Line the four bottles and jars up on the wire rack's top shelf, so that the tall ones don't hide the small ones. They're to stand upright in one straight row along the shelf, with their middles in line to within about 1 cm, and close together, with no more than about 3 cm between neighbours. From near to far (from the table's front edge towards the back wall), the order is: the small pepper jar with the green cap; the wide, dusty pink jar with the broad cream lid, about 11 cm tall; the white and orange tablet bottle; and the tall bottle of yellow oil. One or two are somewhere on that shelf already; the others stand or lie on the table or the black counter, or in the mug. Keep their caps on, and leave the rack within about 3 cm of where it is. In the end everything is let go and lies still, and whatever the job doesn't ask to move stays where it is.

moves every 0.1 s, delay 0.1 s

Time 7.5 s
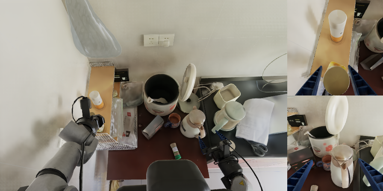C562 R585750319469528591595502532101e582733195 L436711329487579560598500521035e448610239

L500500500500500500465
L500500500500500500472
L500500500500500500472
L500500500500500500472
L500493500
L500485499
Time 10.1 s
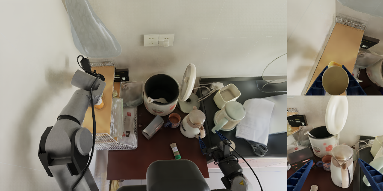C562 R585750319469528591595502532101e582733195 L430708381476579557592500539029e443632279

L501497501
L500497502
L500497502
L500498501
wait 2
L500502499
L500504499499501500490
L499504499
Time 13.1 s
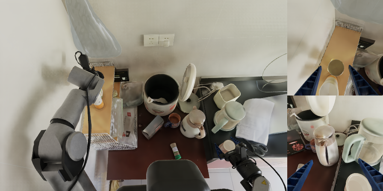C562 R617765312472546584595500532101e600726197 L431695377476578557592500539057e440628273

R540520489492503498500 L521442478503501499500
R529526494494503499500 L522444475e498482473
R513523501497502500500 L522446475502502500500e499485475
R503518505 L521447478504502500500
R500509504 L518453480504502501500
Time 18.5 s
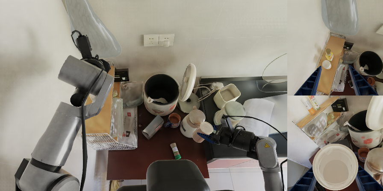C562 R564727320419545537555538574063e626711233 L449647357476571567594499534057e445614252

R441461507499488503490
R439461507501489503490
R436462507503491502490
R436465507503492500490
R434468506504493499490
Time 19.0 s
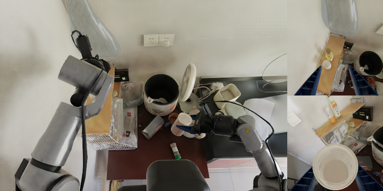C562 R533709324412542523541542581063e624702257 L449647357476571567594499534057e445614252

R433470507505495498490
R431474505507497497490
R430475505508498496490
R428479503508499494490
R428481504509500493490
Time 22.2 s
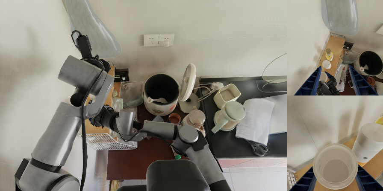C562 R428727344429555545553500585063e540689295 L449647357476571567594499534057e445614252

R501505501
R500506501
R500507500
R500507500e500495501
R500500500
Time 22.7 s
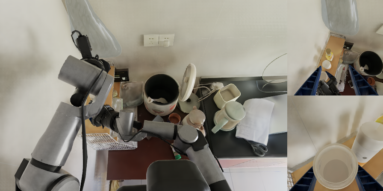C562 R427728344429554545554500584063e540688295 L449647357476571567594499534057e445614252

R500500500500500500490
hold
hold
hold
hold
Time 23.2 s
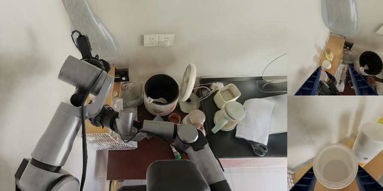C562 R427728344429554545554500584063e540686295 L449647357476571567594499534057e445614252

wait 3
R500501500500500500520
R500500500500500500520
R500501500500500500516
hold
hold
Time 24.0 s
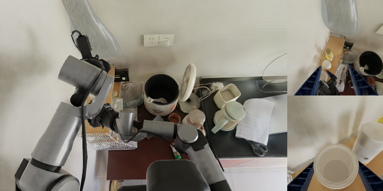C562 R427728344428553545553500585082e541686296 L449647357476571567594499534057e445614252

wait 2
R504492498
R507484496
R515470492500498499500
R521462487500497498500
R533480483502489491500
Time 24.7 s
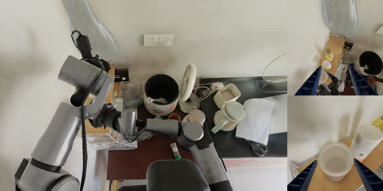C562 R433720341429556543552500585082e547682298 L449647357476571567594499534057e445614252

R543505478503481484500
R547520482502481482500
R544523482502481482500
R546527482502479482500
R549530482503478481500
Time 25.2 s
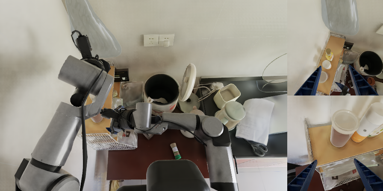C562 R456729329438576520512484598082e563676301 L449647357476571567594499534057e445614252

R552535483504477482500
R553538481505474483500e524514499
R555541483505474484500e525518498
R553540484505473486500
R554541486506472487500
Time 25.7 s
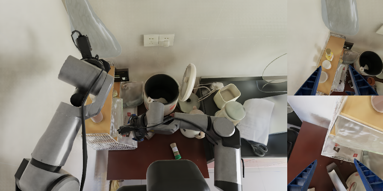C562 R484748321459591504458477588082e575680300 L449647357476571567594499534057e445614252

R555543486506472488500
R555543487506472488500
R555543488507472489500
R554544488507471490500e529519488
R555545488506471491500e529520486
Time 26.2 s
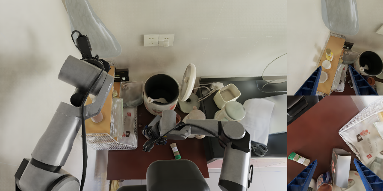C562 R512771316478598501414480547082e589685297 L449647357476571567594499534057e445614252

R553545487505472492500
R554545488506472491500
R551546489506472491500
R549546489506473492500
R543543490505478493500e518517484
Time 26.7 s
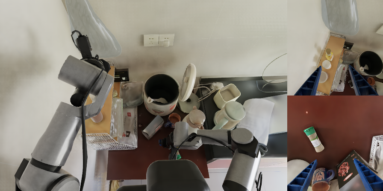C562 R536792312490599505401490498082e599692291 L449647357476571567594499534057e445614252

R537540490504482494500e514518485
R527535492502487496500
R522531494501490496500
R513523498501494498500
R507518498501497499500
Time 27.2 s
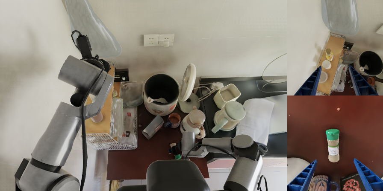C562 R551811309496599510405499469082e604699285 L449647357476571567594499534057e445614252

R503509500
R500503499
hold
hold
hold
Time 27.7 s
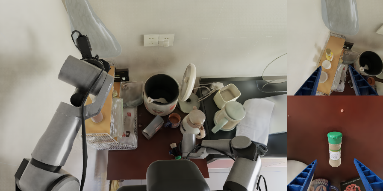C562 R552813309496599511405500468082e603702285 L449647357476571567594499534057e445614252

hold
R501505501500501500496
R501510501
R500522500500501500500
R500533500
R501534498
R501530499
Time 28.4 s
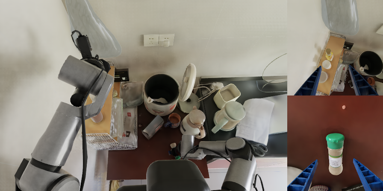C562 R552825310496599511405500469079e600708284 L449647357476571567594499534057e445614252

R500521499
R500515499
R500508500e498508495
R501503499e501505496
hold
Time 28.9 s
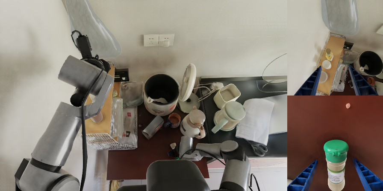C562 R552831310497599511405500469079e596713283 L449647357476571567594499534057e445614252

hold
hold
R500499501500501500460
R500500500500501500460
R500500500500500500460
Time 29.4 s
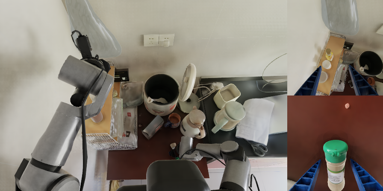C562 R552831310497599511405500470055e596713282 L449647357476571567594499534057e445614252

R500500500500500500460
R500500500500500500464
R500500500500500500464
R500500500500500500464
R500490500
R500480500
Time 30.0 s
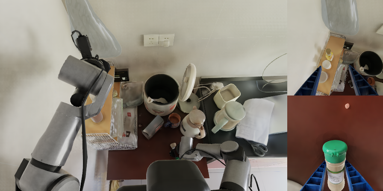C562 R552830309497599510405500470036e598711283 L449647357476571567594499534057e445614252

R491464504498503504490
R483453505495506507490
R470445511492510512490
R459443513489513516490
R454441517488515518490
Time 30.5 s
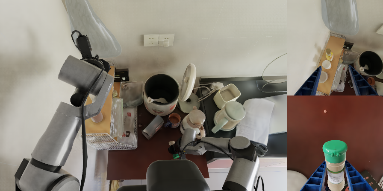C562 R541807310481598497403481486036e603702285 L449647357476571567594499534057e445614252

R454442516487517519490e503493501
R455442517486517519490e501499499
R454444514485517520490
R452445514486518519490
R452445512485518519490
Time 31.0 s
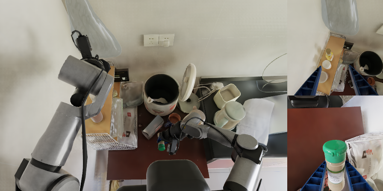C562 R516777316446582483417451526036e602699287 L449647357476571567594499534057e445614252

R452445511485517519490
R452446512485517519490
R449448511484517519490e489514501
R448449510483518518490e486516501
R445450509481518518490
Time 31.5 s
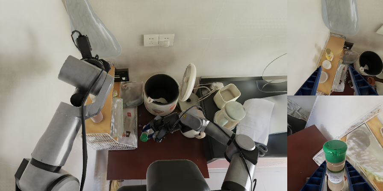C562 R493752321419557484447443563036e598702288 L449647357476571567594499534057e445614252

R444451507481516518490
R440456505479516517490
R438459504478516516490
R434467500477514514490
R432474498475512513490e455510508
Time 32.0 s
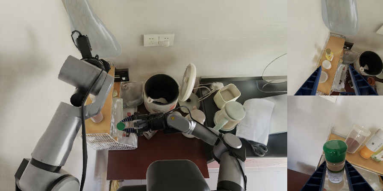C562 R459728325403523500492470595036e584707291 L449647357476571567594499534057e445614252

R438481498478510510490e454507506
R444484499482509509490
R453492500489506506490
R461500499494502503490
R475506501497501501490
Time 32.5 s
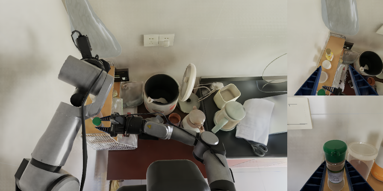C562 R432723325401512508508500600036e565710293 L449647357476571567594499534057e445614252

R485508501
R494505501
R498501500
hold
hold
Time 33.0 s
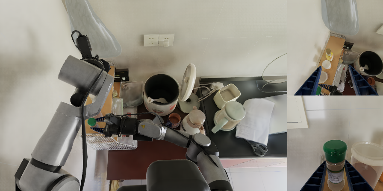C562 R429725326401511509509501600036e558712291 L449647357476571567594499534057e445614252

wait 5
R500502498
R499504497
R498504495
R499503496
R499504497
R499505497
R499505498
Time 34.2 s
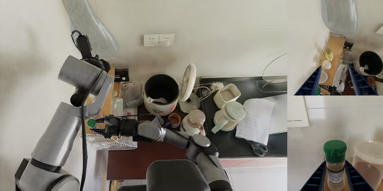C562 R428727324401511509509501600036e558713290 L449647357476571567594499534057e445614252

R500505499
R500506500
R500506500
R500505500
R500505500
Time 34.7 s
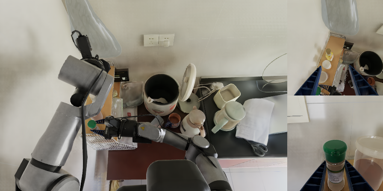C562 R428729324401511509509500600036e557715289 L449647357476571567594499534057e445614252

R500505500
R500506500
R500500500
hold
hold
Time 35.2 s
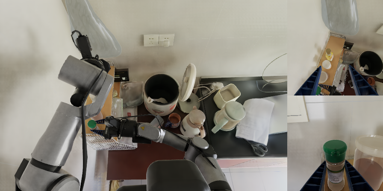C562 R428730324401511509509501600036e557716288 L449647357476571567594499534057e445614252

hold
hold
R500501500501500501516
R500501500501500501516
R500501500499500500513
hold
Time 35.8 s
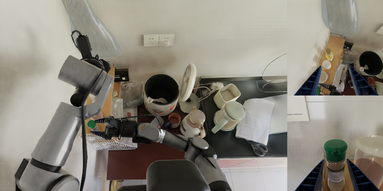C562 R428730324401511509509501600051e557717288 L449647357476571567594499534057e445614252

hold
hold
hold
R508498500
R515497499
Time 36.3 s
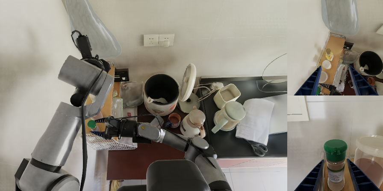C562 R429729324401510508508500600051e560716288 L449647357476571567594499534057e445614252

R530496498
R541494496
R551489508501502500500
R555485518501504501500
R556481527500506502500
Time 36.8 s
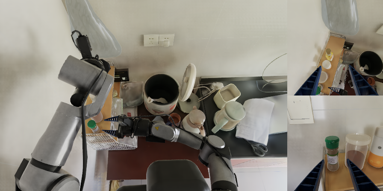C562 R450724327401510511511499599051e578714289 L449647357476571567594499534057e445614252

R554480530500507502500
R552479531501507501500
R550480530501507501500
R544482526500507501500
R540484522500507500500
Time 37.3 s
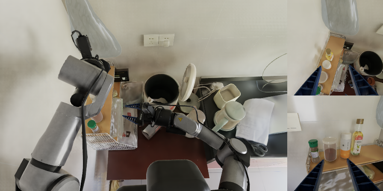C562 R476714343403507524524499597051e596710285 L449647357476571567594499534057e445614252

R533487516500505500500
R527489513500505500500e514497492
R520492509500504500500
R515493506500503500500
R507497503
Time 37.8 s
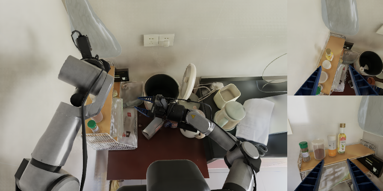C562 R488709349405508531531499595051e603707282 L449647357476571567594499534057e445614252

R502499500
hold
hold
hold
hold
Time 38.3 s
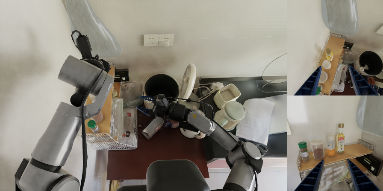C562 R489709350406508532532499595051e604707282 L449647357476571567594499534057e445614252

hold
hold
hold
hold
hold
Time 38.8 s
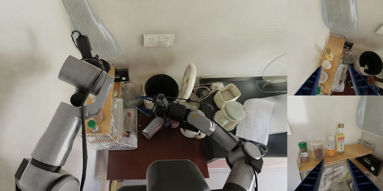C562 R489709350406508532532499595051e604707282 L449647357476571567594499534057e445614252

hold
hold
hold
hold
hold
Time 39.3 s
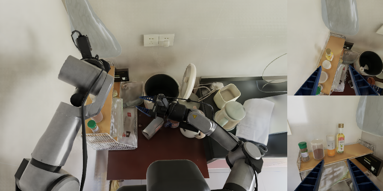C562 R489709350406508532532499595051e604707282 L449647357476571567594499534057e445614252

done
